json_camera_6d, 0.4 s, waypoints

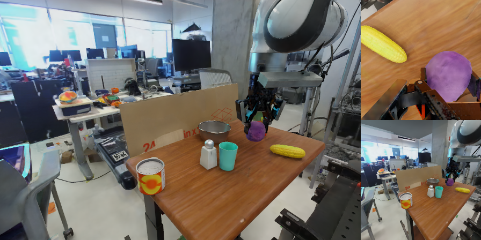R 226 31 528, 0 94 35, -99 5 -15, 53. Camera 293, -1 -94 -34
{"arm": {"position": [0.226, 0.031, 0.528], "rotation": [0.157, 0.345, -0.926, -0.988, 0.054, -0.148], "gripper": 0.053}}

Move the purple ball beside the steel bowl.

{"arm": {"position": [0.220, 0.049, 0.570], "rotation": [0.261, 0.328, -0.908, -0.965, 0.100, -0.241], "gripper": 0.013}}
